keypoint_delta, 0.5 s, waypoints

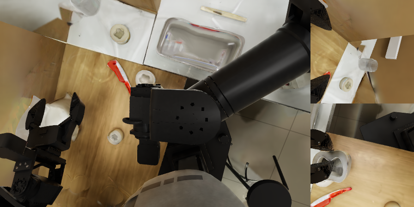R -59 592 -51, 0 100 0, -100 0 3, 21. L -333 502 -34, -16 60 78, 98 1 19, 92. Camera 700, -12 99 -11, 99 12 0

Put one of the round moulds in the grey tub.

R558481644477501493523501507
